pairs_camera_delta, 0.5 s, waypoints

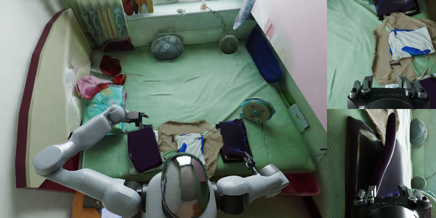R 655 367 1367, -15 -62 77, -4 -77 -63, 50. L -104 85 1144, 52 19 83, 2 97 -24, 54. Camera 1462, -2 -49 -87

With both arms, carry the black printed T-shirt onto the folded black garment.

R: position x=+5 y=+14 z=-82 rotation rx=-0.5 ry=-0.1 rz=+0.3 grip=+21 | L: position x=+0 y=+0 z=+0 rotation rx=+0.1 ry=+0.0 rz=+0.1 grip=+1
